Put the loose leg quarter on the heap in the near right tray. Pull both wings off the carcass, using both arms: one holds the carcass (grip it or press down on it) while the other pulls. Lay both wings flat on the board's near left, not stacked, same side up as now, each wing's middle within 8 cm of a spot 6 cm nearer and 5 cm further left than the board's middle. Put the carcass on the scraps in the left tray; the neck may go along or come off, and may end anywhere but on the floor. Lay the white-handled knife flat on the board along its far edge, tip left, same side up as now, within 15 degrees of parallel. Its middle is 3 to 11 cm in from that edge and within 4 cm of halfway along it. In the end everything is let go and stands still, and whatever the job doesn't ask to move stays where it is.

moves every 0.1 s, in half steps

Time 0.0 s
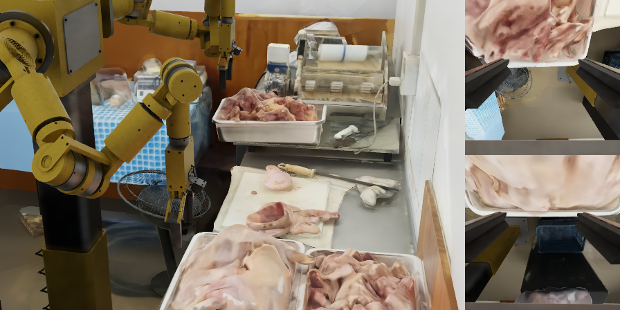C523 R473689571501600501481501402092e429638545 L496678808497600499480499402092e485630851

L511496473
L521494449
L532490416e536462446
L541486396e541448431
L548486393502504498500
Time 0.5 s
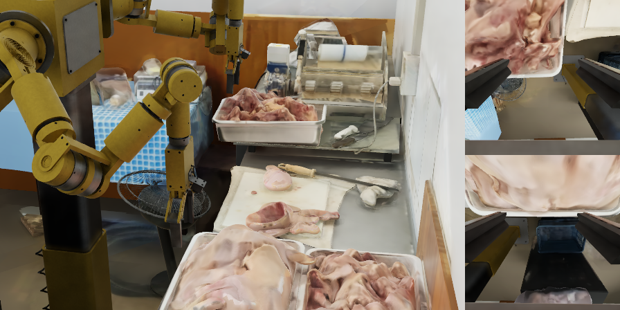C523 R473689571501600501481501402092e429638545 L504676789497600499480498402092e492625839

L551490384499510496500
L551512386495526495500
L554532390493542493500e510494439
L550554411490554490500e500510469
L549568427487562486500
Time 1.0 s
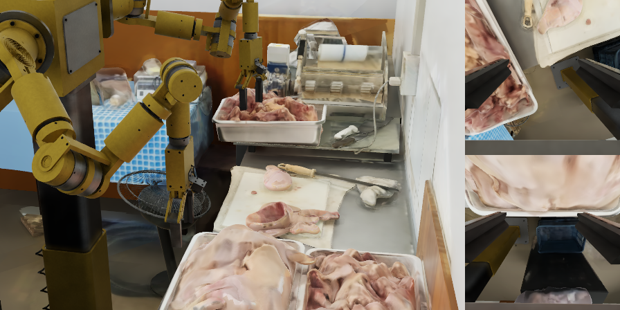C523 R473689571501600501481501402092e429638545 L519683760503599489444493417092e495623823

L543576447489564488500
L537578460489566488500
L536580464487566488500
L536582466488564490500
L533578471490558490500
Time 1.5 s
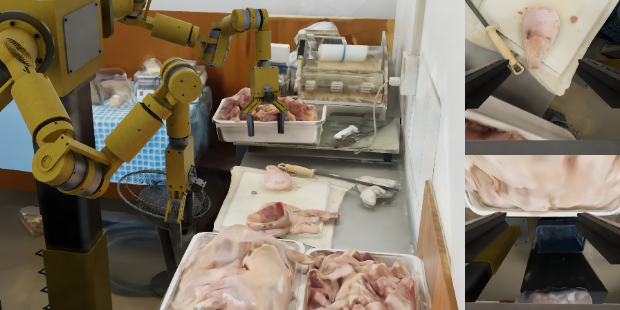C523 R473689571501600501481501402092e429638545 L530703747504596473405496470092e492632826

L531572470488554490500
L522552477493540493500
L514536487495526497500
L506518491498514498500
L500506500
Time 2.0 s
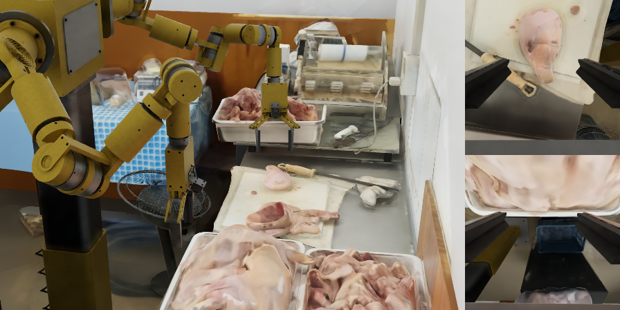C523 R473689571501600501481501402092e429638545 L536714743501594467400500498092e491635825

hold
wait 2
L502522491500502500500
L507544484500504500500
L503550483
L501548484
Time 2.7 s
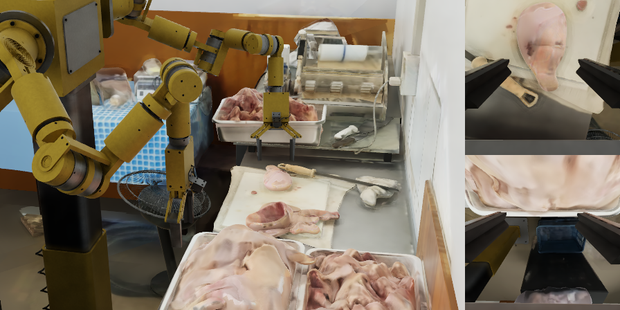C523 R473689571501600501481501402092e429638545 L537722740500594466400500499092e490638821

L497538486
L496530491
L498522492
L499518494
L497512496
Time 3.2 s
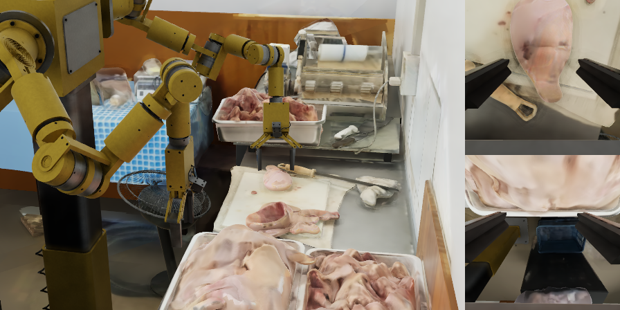C523 R473689571501600501481501402092e429638545 L537728738500594466400500499092e489640817

L497508496
L500504498500502500460
L500502500500502500460
L500502500502500500460
L500502500502500500460
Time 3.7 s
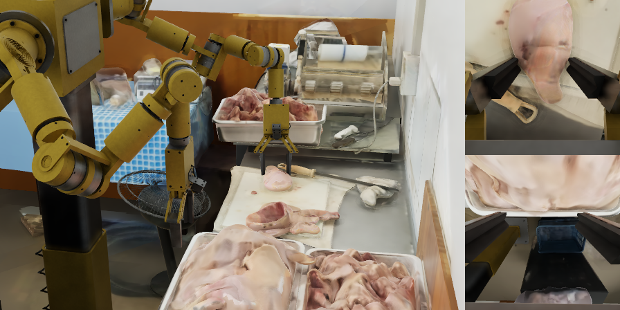C523 R473689571501600501481501402092e429638545 L537729737500594467400500500070e489640817

L498500498500500500460
L498500500500500500460
hold
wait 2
L497472496500496500490
L497444494500492500490
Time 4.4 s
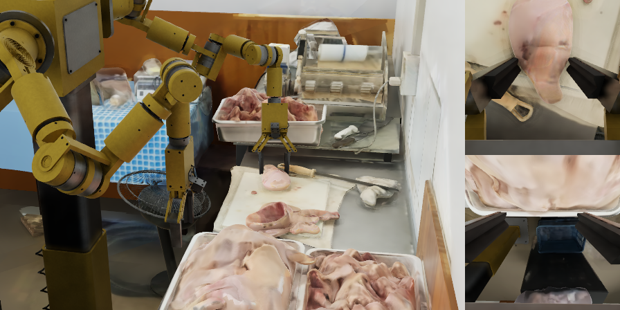C523 R473689571501600501481501402092e429637544 L535727737500595468400499498070e489641817

L485454474500466500490
Re492478479 L471474455500440500490
Re491472473 L457492447500438498490
R498498492 L454500444500436498490
L450502441500436500490
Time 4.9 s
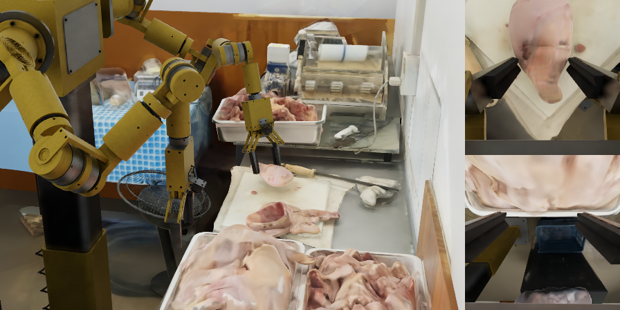C523 R473689571501600500481500402092e428635542 L528721727519595474419500441070e486645812

L449502439500436500490
Re491474477 L451500436500436500490
Re491472477 L450498434500434500490
R498498492 L448498433500434500490
L448496431498436500490
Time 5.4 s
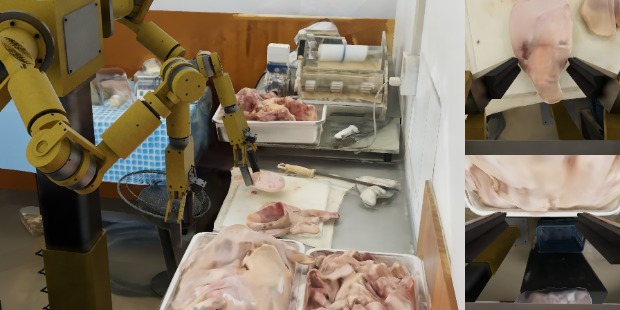C523 R473689571501600500481501402092e427632540 L518722714530595490469500405069e478649788

R505504534502496498500 L453496436500440500490
R508504564501494496500 L458496443500444500490
R513506597500490492500e532502539 L466502454500458498490
R518508621500486490500e541502551 L472508463500468498490
R519506629500482490500 L481518477500480500460e482470459
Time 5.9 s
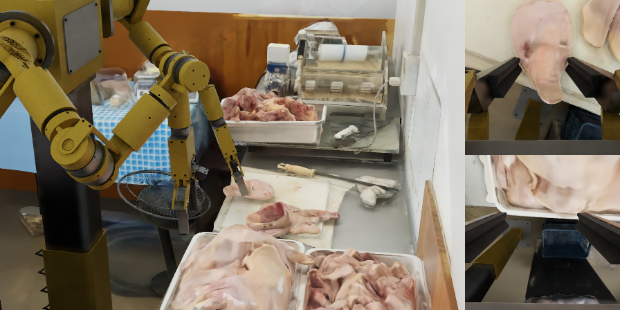C523 R476691588506600500486501401092e433634548 L509724703531595505518500402066e465642763

R519508637502482489500 L489524486502492500460e493478477
R516508642502484489500 L504518499502496498460
R516510642500484490500 L502514500
R514508634500482490500e535496583 L500512500
R512506626502484491500e528492578 L500508500
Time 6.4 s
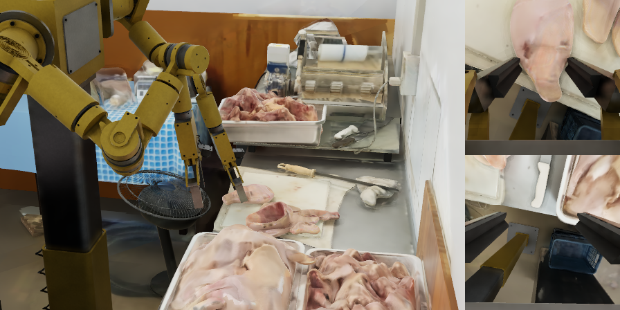C523 R481693624516599502500502400092e444638572 L508728700531595507522499403066e464640760

R509504590501488494500 L500506502500500500525e511486502
R503506567499492496500 L500504502500500500525e515484501
R501504535 L507500505502500500522
R498502511 L504498501502500500506
hold
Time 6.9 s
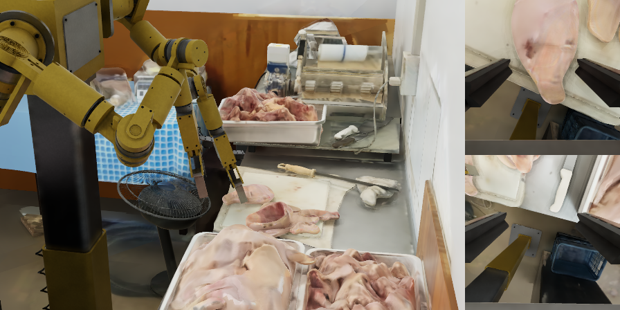C523 R483693638520598503506502400092e447638583 L508730701531595507523500403090e465638760

hold
hold
hold
hold
hold
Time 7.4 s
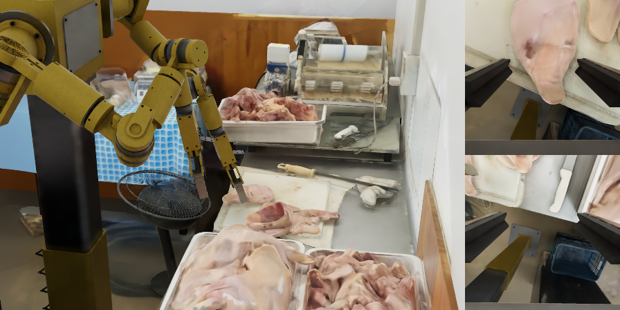C523 R483694638520598503506502400092e447638583 L508730701531595507523500403090e466638760

hold
hold
R510510529500498498500 L491476498
R519518557501494496500 L483452495
R524528589501492496500 L500440510497506496500
R529536608499492494500 L518434531496510493500
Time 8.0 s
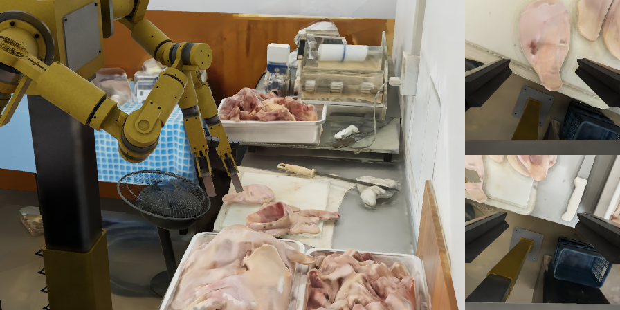C523 R489699651523597504509502400092e447638592 L506719702532594506519500402090e470637764

R530538622501488494500 L549452562498514488500e572502586
R531538626501488494500 L573472580497520484500e575510612
R531538626499490494500 L586476597499520482500
R529536629501490494500 L582478598499518484500
R528534623501490494500 L573482590499516486500
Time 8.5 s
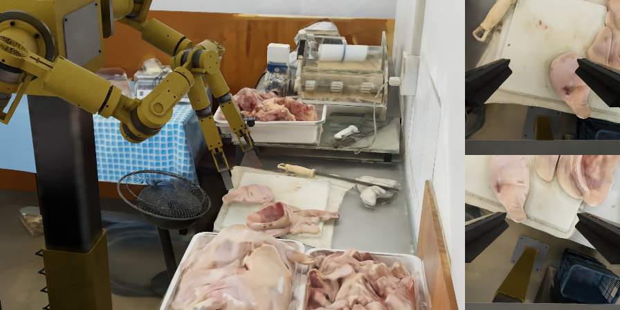C523 R500709683530595506517501402092e445637617 L525710722546588496500495400090e485639790

R524534613499490496500 L567484583497514486500
R515524587500492498500 L550488566498510490500
R507514566502494498500 L537492552501506494500
R505506534 L519496525
R496500511 L506500509
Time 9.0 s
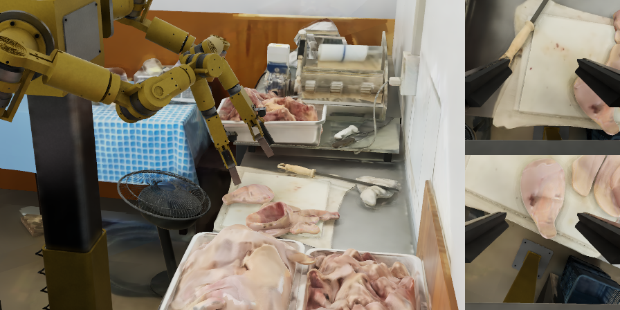C523 R504714700532594508523501403092e441632633 L535707734552585492492495400090e489640808

hold
hold
R510522498500502500500
R518542499500504500500
R513546502
R509544504
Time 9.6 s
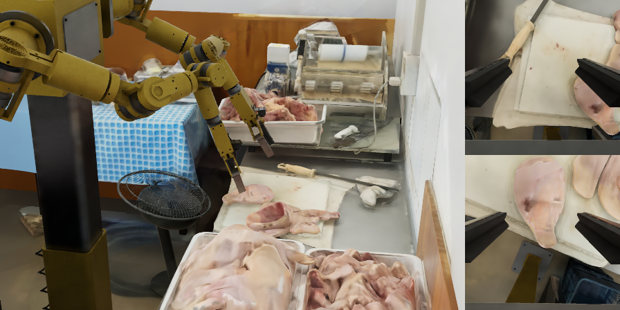C523 R507721699533594507521500402092e440631635 L535707734552585492492495400090e489640808

R507534503
R504526501
R505520503
R502516502e495486517
R500510502
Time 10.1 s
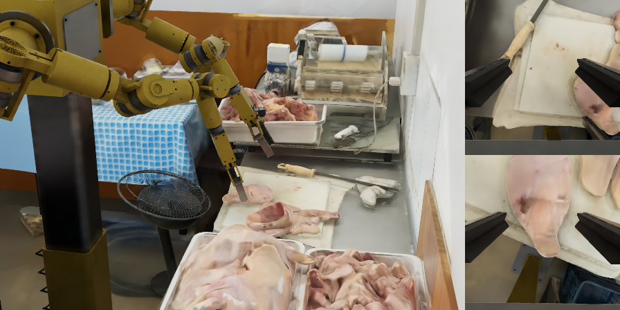C523 R509728700532594507520501402092e439630638 L535707734552585492492495400090e489640808

R504506499
R502504502500502500460e494494513
R500502502500502500460e496496511
R497500505500500502460
R498500500500500500460
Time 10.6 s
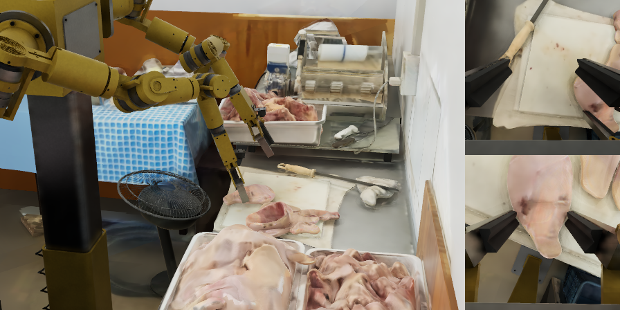C523 R510728700532594507520500402068e439628640 L535707734552585492492495400090e489640808

R498500500500500500460
R498502500500500500460
hold
hold
R500472498
R500442498
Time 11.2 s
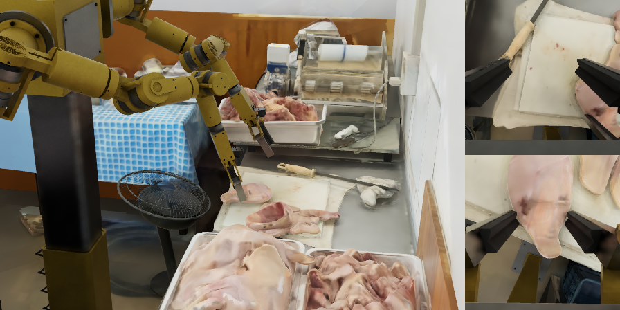C523 R508725700531595507520500402068e440629637 L535707734552585492492495400090e489640808

R502424467500504498490
R496418436500506498490
R495428403500510498490
R494434385500512498490
R493438379500512498490
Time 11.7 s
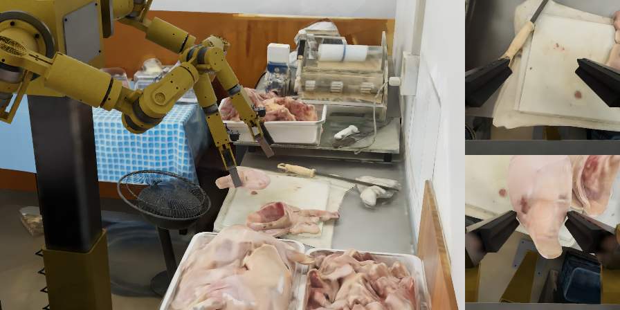C523 R504705680531595504512500401068e447633617 L535707734552585492492495400090e489640808

R493438379500514498490
R493436379500514498490
R491434380500514498490
R491436380500514498490
R491436380500514498490
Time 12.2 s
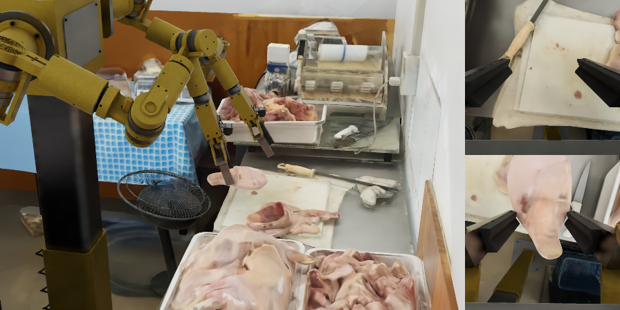C523 R500689649531595500500500400068e451631593 L535707734552585492492495400090e489640808

R492442375500514498490
R493446373499514496490
R495456369498516498490
R498462366498514498490
R500470364500514498490
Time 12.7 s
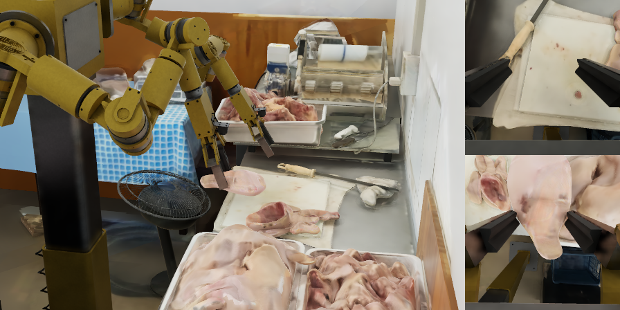C523 R498676616532595496488500401068e448626570 L535707734552585492492495400090e489640808

R499478362500516498490
R501484357498516500490
R501488359498516500490
R500492365498516500490
R499496370498514500490
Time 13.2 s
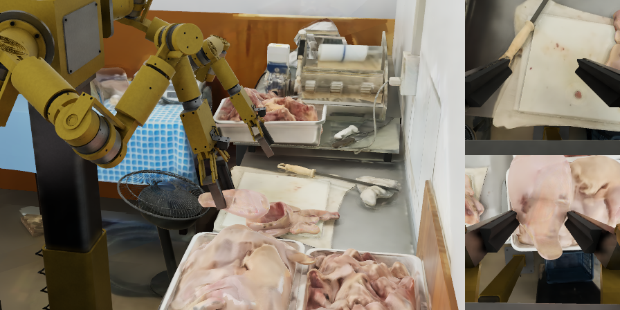C523 R498672582531595492476500403068e437622547 L535707734552585492492495400090e489640808

R498518407500510500490
R496542440498508500490
R494546469
R492542489
R493532497
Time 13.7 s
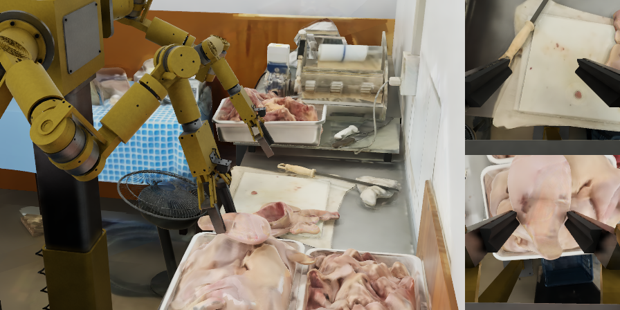C523 R498681571531595491472500404068e429624538 L535707734552585492492495400090e489640808

R496524499
R498516498
R496512499e492496491
R496508499500500500524e492494491
R498502498500500500524
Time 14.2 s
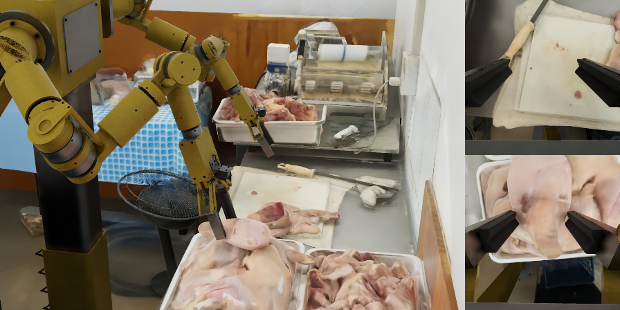C523 R498684571531595491472500404077e427625537 L535707734552585492492495400090e489640808

R498502498500500500521
R498502498500500500505
hold
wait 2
R491474504
R481446508
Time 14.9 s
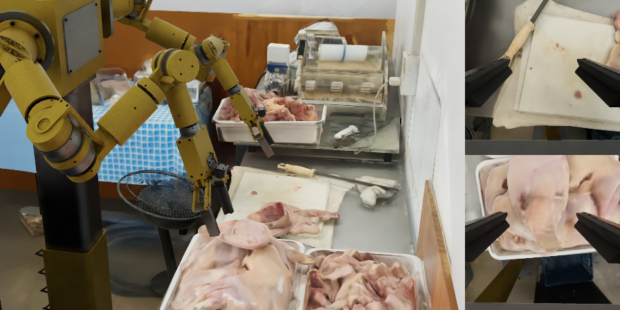C523 R496681571530595490471500404090e429624539 L535707734552585492492495400090e489640808

R499444545500500498473
R514454583500500498473
R527478617502496500482
R538498629
R538508633
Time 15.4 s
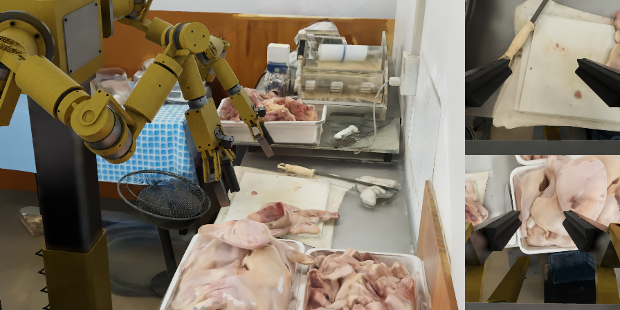C523 R501675594531595490470500404062e443623556 L535707734552585492492495400090e489640808

R539510635500494500500
R538518633502488500500
R541524628502484502500
R546532619502478502460
R548536621502474502460
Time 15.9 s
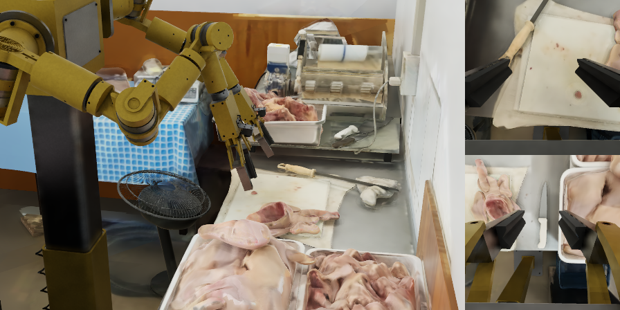C523 R514681626532595496484501401041e452624581 L535707734552585492492495400090e489640808

R550546610503470504460
R554550608505464503469
R555556601505462503485
R554558599503460504500
R546556591503466504500 L491502473500500500473
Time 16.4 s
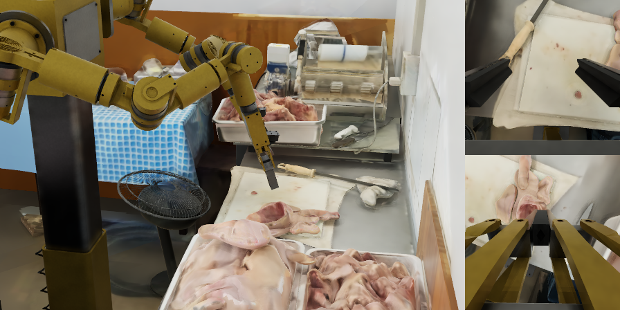C523 R530696653529595509520503402000e454622600 L534708733552585492492495400086e488640806

R541554586503470504500 L483506446500500500473
R526554560503480504500 L471508412500502500481
R508550539503490504500 L464508389
R504542520502494502500 L459508376
R498534511 L457508372
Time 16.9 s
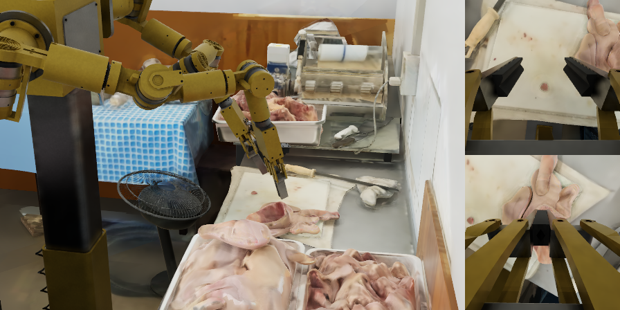C523 R537708663527595514533505406000e453617615 L527711709552585492492495400062e483638784

R498526502 L458508380
R496520501 L460506388
R498516500 L469502416
R498512502 L478500439
R498506502 L490500469
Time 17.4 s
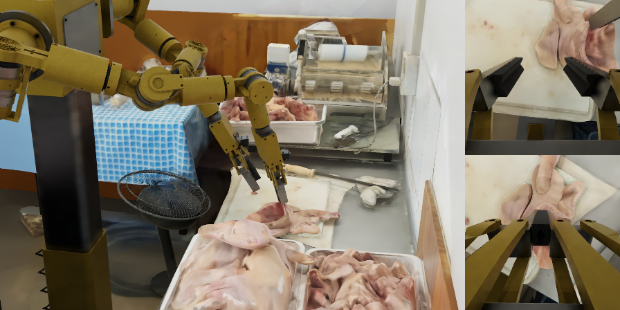C523 R536712664526595515533505406000e453618616 L520713688552585492492495400062e471634763

L494498491
L497500496
hold
hold
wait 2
R502500498
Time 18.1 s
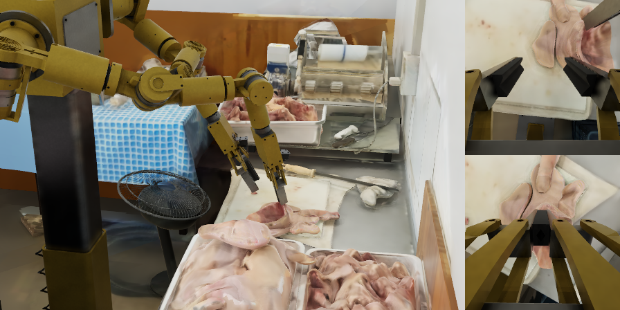C523 R536713664526595515533506406000e453618616 L519713686552585491492495400062e471634762

R503502495
R504502497
R502502498
R500502500
R500504500
R500504500
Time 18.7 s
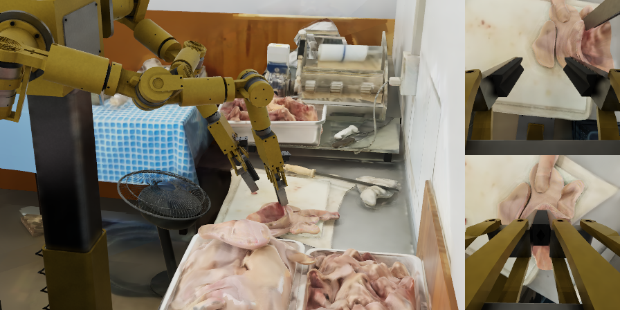C523 R537713663526595515533506406000e453618616 L519713686552585491492495400062e471634762

R500504500
hold
hold
hold
R500502500
hold
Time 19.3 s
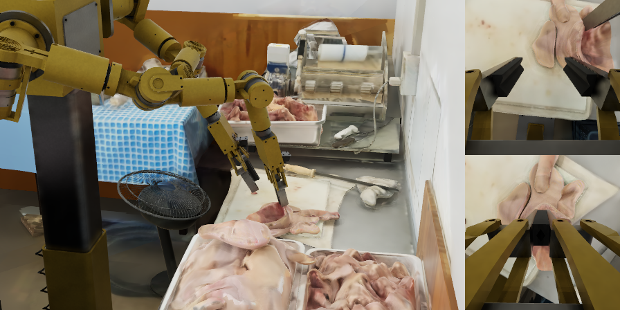C523 R537714663526595515533506406000e453618616 L519713686552585491492495400062e470634762

hold
R500502500
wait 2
L516520497500500492500
L531542494501500485500
R500502500 L532552496502500491500
L530550498
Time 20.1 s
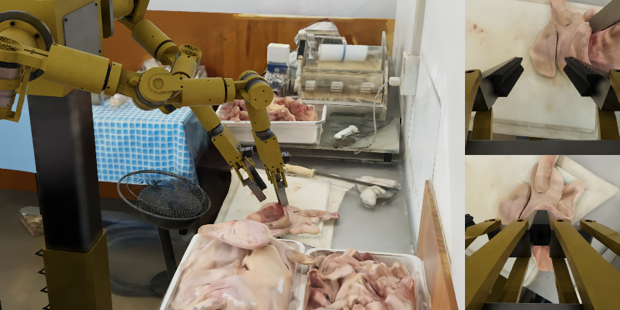C523 R537714663527595515533506406000e453618616 L526720685557581491491496400062e467637760

L524538499
L518528500
R500502500 L512520500e494492489
L510516500e496490491
L512506500
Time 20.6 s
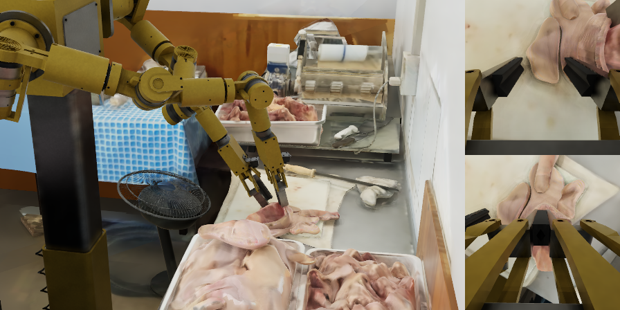C523 R537714663526595515533506406000e453618616 L530727684557582492491496400062e464637758

L506506501
L502504500500500498460
L500502500500500498460
L500502500500500500460e501490494
R500502500 L500502500500500500460e501490494
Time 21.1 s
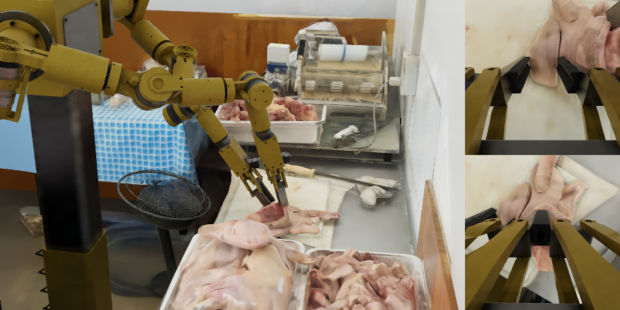C523 R537714663527595515533506406000e453618616 L530727684558581491491496400041e464636757

L504498501502500500460
L500500500500500500460
hold
hold
hold
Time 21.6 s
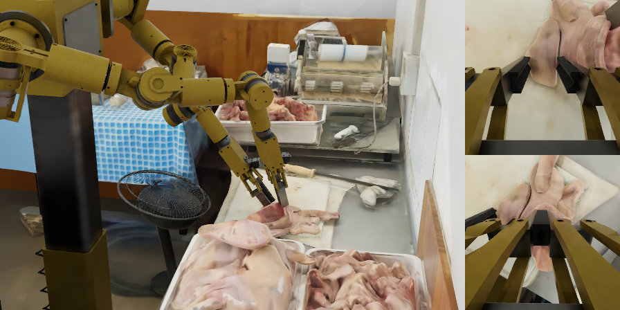C523 R537714663527595515533506406000e453618616 L530727684558581492491496401041e464636757

R500502500
L492500502
L484498503
L482498501
L482498501500500500461
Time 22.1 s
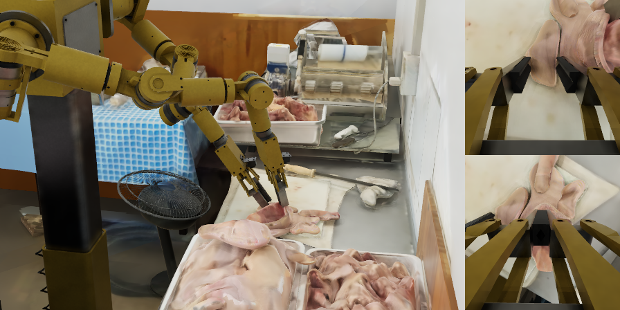C523 R537714663527595515533506406000e453618616 L527727684558581492491496400039e465636758

L478498504500500500461
L472498503500500500461
L470488504e513486502
L468478504e517480503
L486464501
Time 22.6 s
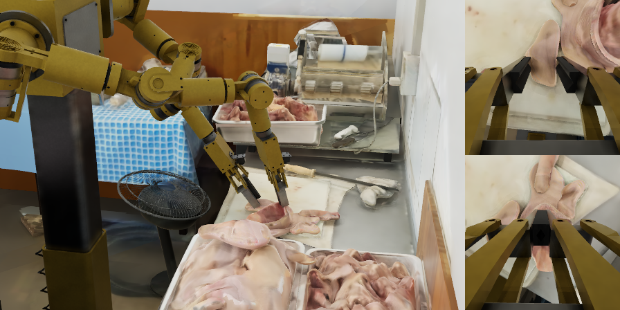C523 R537714663527595515533506406000e453618616 L520725686558581492492496400039e468635760

L491462498
L498476498
L500494498
hold
hold
R487480496500500500540 L502500530
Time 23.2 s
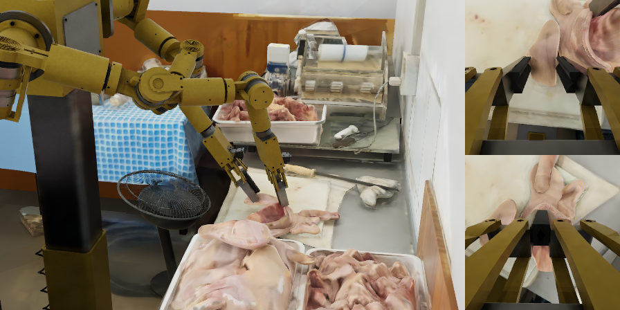C523 R536713664526595515533506406004e452619614 L519720687558581492491496400039e470633762

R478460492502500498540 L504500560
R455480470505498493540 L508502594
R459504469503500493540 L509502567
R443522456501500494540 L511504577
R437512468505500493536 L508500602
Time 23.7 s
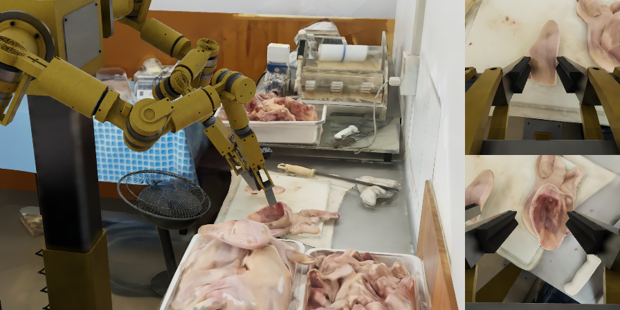C523 R526709661531593519533508406071e450634596 L520719703558581491491496401039e481636777

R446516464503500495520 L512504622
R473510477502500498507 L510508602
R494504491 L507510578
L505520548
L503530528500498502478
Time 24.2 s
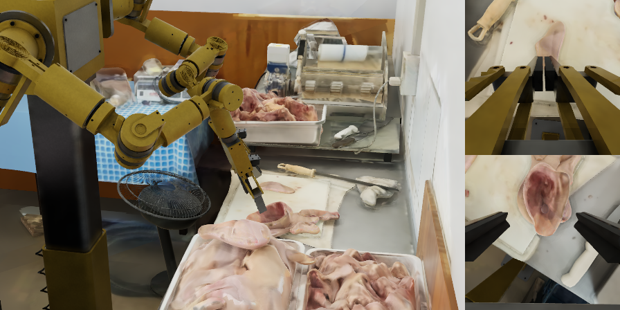C523 R518712656533592520533509406090e446640586 L522722726558581491491496400001e487640798

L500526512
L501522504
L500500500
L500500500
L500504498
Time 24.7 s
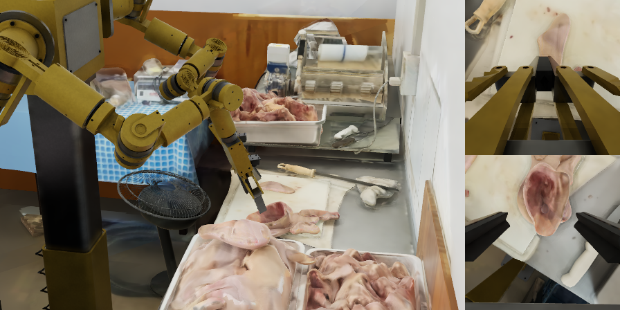C523 R518712656533592520533509406090e446640586 L522725727557581492492496400000e487641799

hold
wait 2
L506480497500504502540
L511458494501506506540
L523466491502514512540
L528484488505522515540
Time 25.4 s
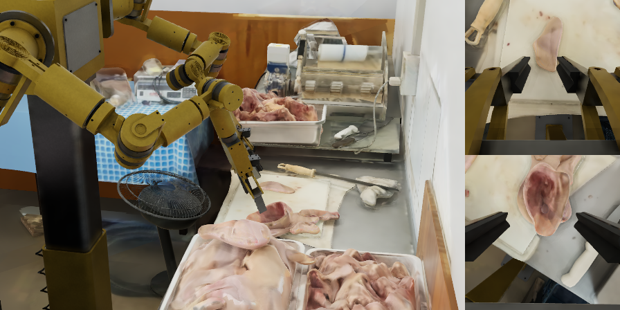C523 R518712656533592520533509406090e446640586 L523721725550586489482498402047e490635801

L533492493505520515533
L531496492503518518520
L533508491503518516506
L537516491505516513500
L527522495504508507500
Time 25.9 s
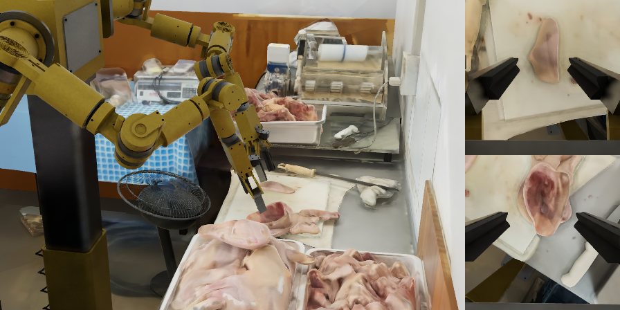C523 R518712656533592520533509406090e446640586 L532723723535592485465498406072e494628804

L519522494
L507522496
L506518497
L504514499
L502510500
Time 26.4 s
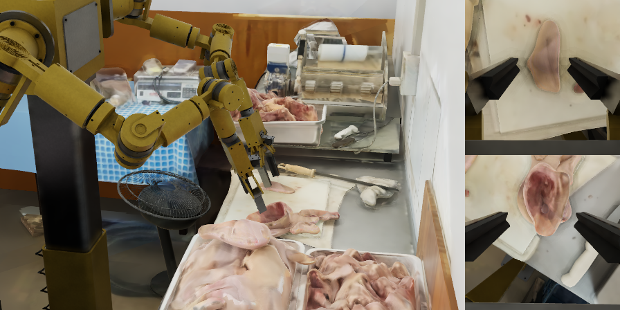C523 R518712656533592520533509406090e446640586 L534728722535593485465498406072e493629803

L502506500500500502460
L500502500500500502460
L500500500500500500460
L500500498500500500460
L500500498500500500460
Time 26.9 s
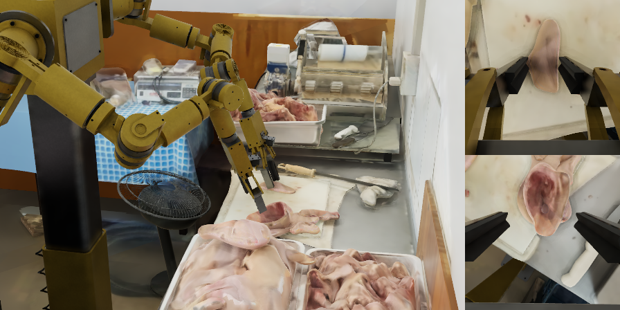C523 R518712656533592520533509406090e446640586 L534728722534593485465498406046e493629802

L500500500500500500460
L491484506
L482468510
L472480516
L467494519
